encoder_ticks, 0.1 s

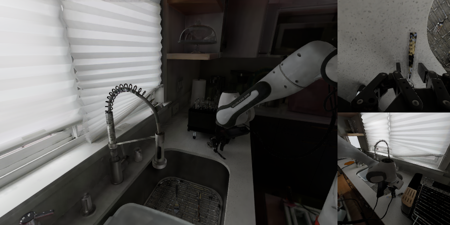R joints -24 1 -13 -137 2 144 2, 417 -305 23, 6 -6 -100, 65 76 0, 39. Camera 327 533 549, 41 -84 -36, -90 -44 0
1781,2058,1904,489,2066,3684,2075,39

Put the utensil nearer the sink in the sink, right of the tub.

1781,2073,1906,497,2073,3693,2074,39
